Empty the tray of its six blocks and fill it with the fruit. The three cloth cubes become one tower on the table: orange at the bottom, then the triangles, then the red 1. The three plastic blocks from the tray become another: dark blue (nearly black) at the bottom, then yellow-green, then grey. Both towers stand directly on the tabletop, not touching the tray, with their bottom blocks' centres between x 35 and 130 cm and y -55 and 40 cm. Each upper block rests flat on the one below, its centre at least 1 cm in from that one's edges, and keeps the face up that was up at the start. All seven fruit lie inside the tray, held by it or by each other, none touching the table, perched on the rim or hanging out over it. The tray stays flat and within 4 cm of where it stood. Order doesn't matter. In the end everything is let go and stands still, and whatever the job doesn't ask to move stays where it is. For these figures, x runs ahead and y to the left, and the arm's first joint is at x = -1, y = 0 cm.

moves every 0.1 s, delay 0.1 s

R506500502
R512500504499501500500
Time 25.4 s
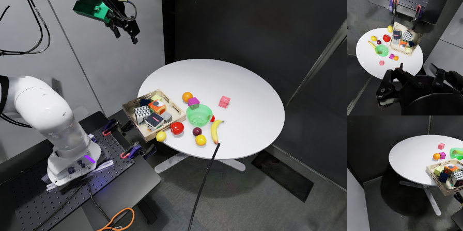C549 R453573413511596524415496553088e368516305

R525503508498501501500
R536505511497502502500
R540516511496503502500
R541527510495503502500
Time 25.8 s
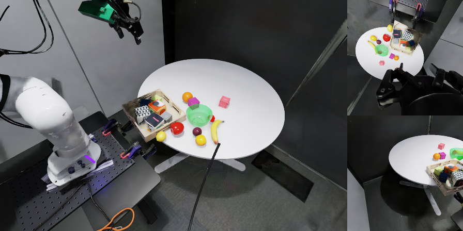C549 R458575416510597524417495555088e372513309

R536532509495502501500
R530537506495502501500
R525539504495502501500
R522542502495502501500
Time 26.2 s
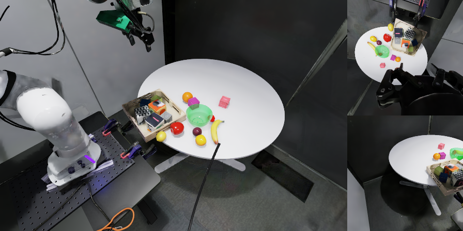C549 R466586419508598520418495558088e379509318

R517532500496501500500
R515535498496502500500
R513537498497502500500
R513543497496503500500
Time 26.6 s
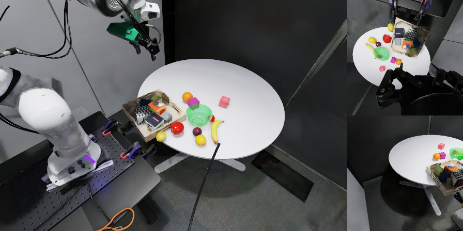C549 R469598420507598517419496559088e384506324

R511534497497502500500
R510536497496503500500
R510538497496503500500
R510544497496504500500
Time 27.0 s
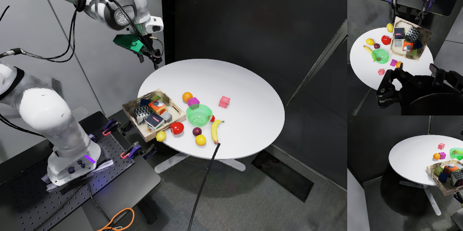C549 R471609420506599514420496560088e389505330

R508535497496503500500
R508537497496504500500
R508538498496504500500
R508544498496504501500
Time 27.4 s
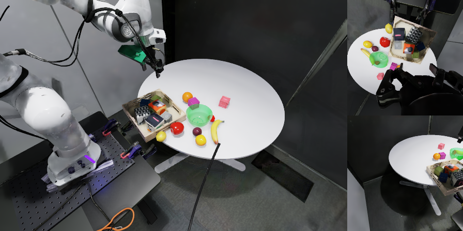C549 R472620421505599512422496562088e394504336

R506535497496503500500
R506537498496503500500
R506539498496504500500
R506544498496504501500
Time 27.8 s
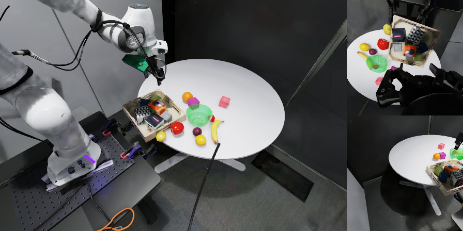C549 R473632420503600509423497564088e401504343

R505535498497503500500
R505538498496503501500
R505540498496504501500
R505544499496504501500
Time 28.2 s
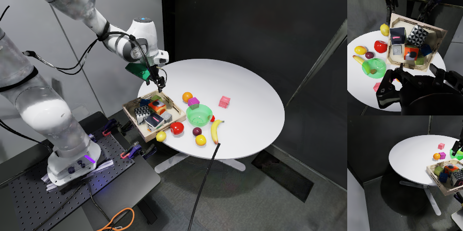C549 R473642420502600506424497566088e407506349

R505535500497503500500
R506535500497503500500
R506532501497503500500
R506530502497503501500
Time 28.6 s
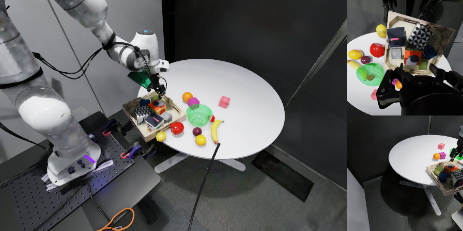C549 R473655419501600503426498568088e414509357

R506527503497503501500
R506522503498502500500
R506518503
R505515503
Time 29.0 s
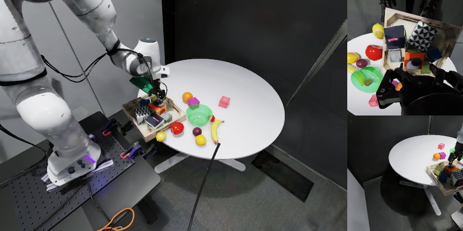C549 R473662419500600502427499569088e418511362

R505512502499501500500
R504511502
R504510503
R504510503
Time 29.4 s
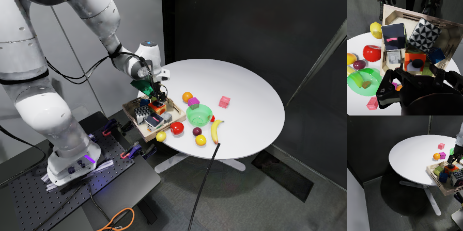C549 R473666419500600501427499569088e421513364

R504509502
R504506502
R504503502
R504501502
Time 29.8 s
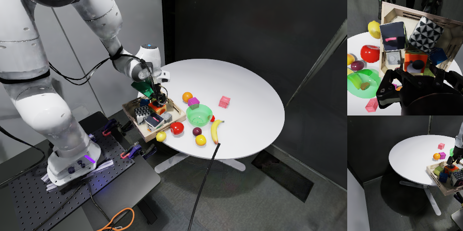C549 R473668419500600501427499569088e422514366

R504500502
R503500501
R502500500
hold
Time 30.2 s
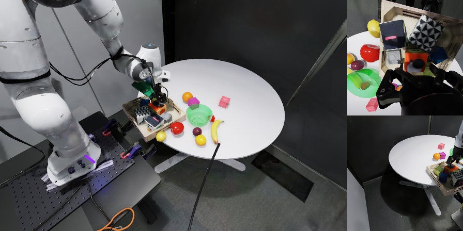C549 R474668420500600501428499569088e423514366

hold
hold
hold
R500504501499501500500
R502508503500501499500
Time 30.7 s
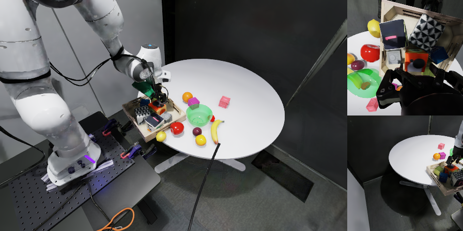C549 R474668420500600501428500569088e423515367

R502512503
R502515503
R501517502
R501517502
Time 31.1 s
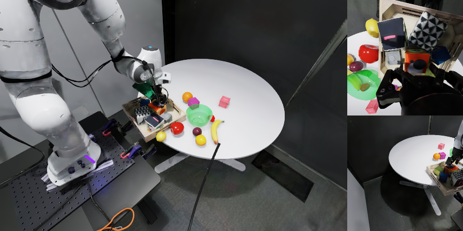C549 R475672420500600501429500570088e425516369

R501515502
R500513501500500500500
R500509501
R500505500
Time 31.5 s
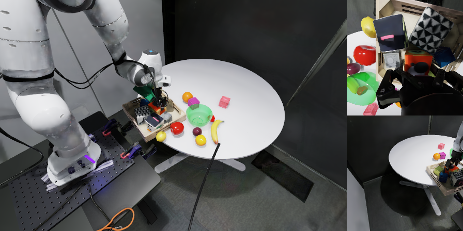C549 R474676420500600500429500570088e427518371

R500502501
hold
R500500501500500500460
R500500501500500500460
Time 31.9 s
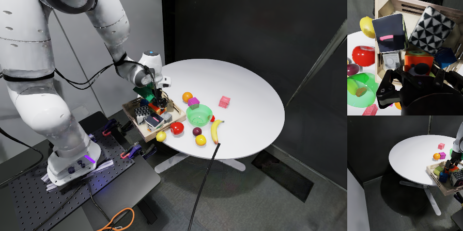C549 R474676420500600500429500570086e428519371

R500500501500500500460
R500500501500500500460
R499501500500500500460
R499501500500500500460
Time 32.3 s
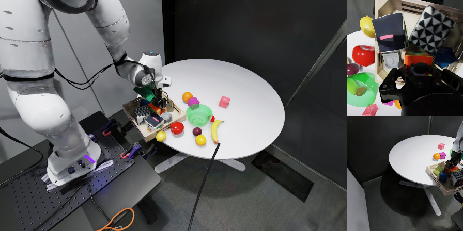C549 R474676420500600500429500570069e428519371

R499501500500500500460
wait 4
R498495497499500501490
R497490494498500502490
R498477492498500502490
R499464491497500502490
R502446491498499502490
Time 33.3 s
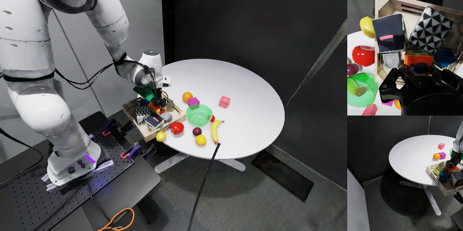C549 R474675420499600499429500570069e426517369

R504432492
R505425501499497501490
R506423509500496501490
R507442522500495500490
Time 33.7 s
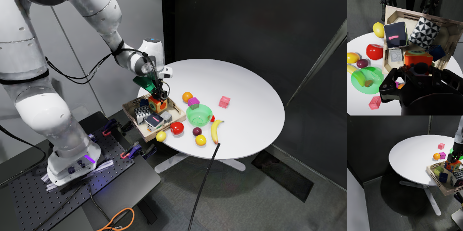C549 R477657421499600499428500570066e420512363

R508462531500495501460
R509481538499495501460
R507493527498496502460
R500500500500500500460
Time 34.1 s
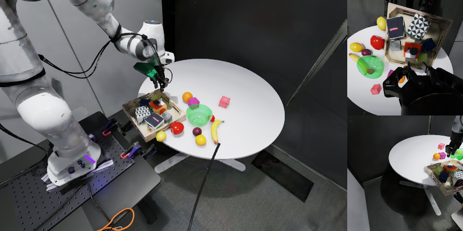C549 R479647431501600500425500567036e416510360

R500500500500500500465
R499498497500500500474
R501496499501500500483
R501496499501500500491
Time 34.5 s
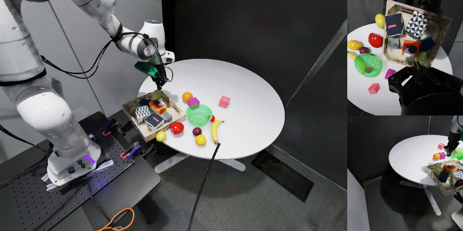C549 R479648432500600500425500566001e417511362

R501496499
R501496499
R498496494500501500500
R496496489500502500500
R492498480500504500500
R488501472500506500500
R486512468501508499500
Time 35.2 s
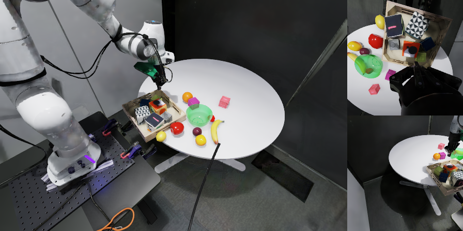C549 R478649430500600500426500567001e417510361

R486521468501509499500
R489520474501507499500
R492522481500506500540
R497522488500506500540
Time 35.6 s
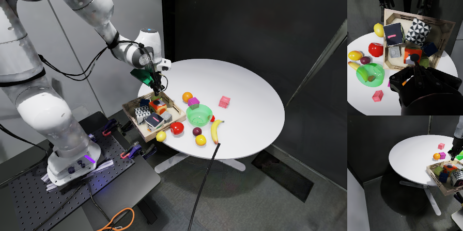C549 R474655423500600500431500572003e416510360

R500523493500506500540
R501523494500505500540
R501519495500504500540
R502516496500503500540
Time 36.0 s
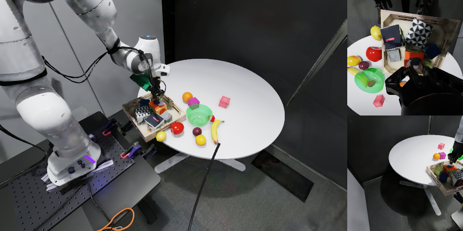C549 R473661421501600500434500575037e418511363

R502513496500503500540
R502511497500503500540
R502511497500502500534
R502511497500502500526
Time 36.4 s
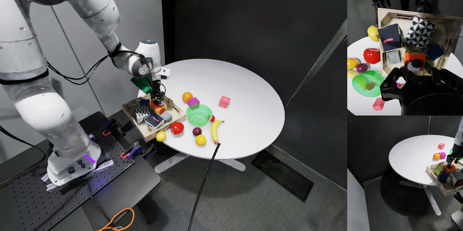C549 R473665421501600500435500576071e421513365

R502510497500502500517
R502508498500502500509
R502505498
R502502498
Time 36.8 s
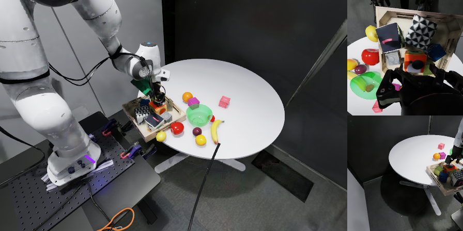C549 R473667421501600500435500576088e422514366

R502501498
R502501498
R502501498
R502501499
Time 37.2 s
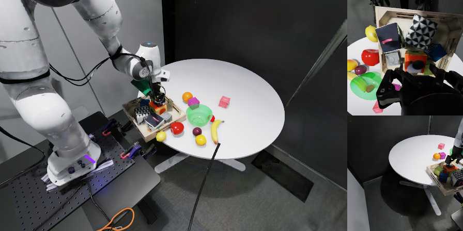C549 R474667421501600500436500577088e422514366

hold
hold
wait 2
R501504502501499500500
R501508504
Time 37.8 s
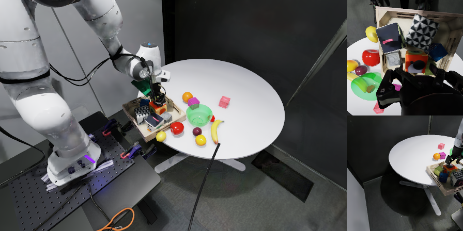C549 R474667420501600500437500577088e423514367

R500513504
R500516503
R500517503
R500517503
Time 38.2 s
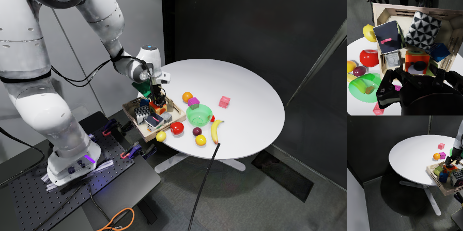C549 R474671421501600501437500578088e424516369

R499516503
R498514502
R498509502
R498505502
